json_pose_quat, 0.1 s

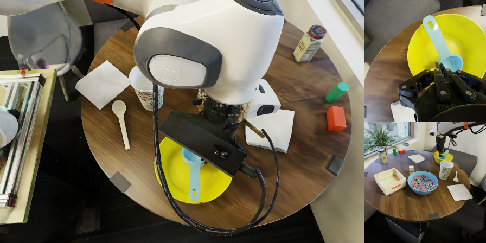R 672 -212 64, -8 -21 -97, -78 62 -7, 5. Camera 604 -373 563, 3 45 -89, 100 -7 0
{"arm": {"position": [0.672, -0.212, 0.064], "rotation": [0.084, 0.427, -0.897, 0.078], "gripper": 0.005}}

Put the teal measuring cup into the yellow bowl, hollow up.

{"arm": {"position": [0.670, -0.212, 0.053], "rotation": [0.076, 0.428, -0.897, 0.083], "gripper": 0.000}}
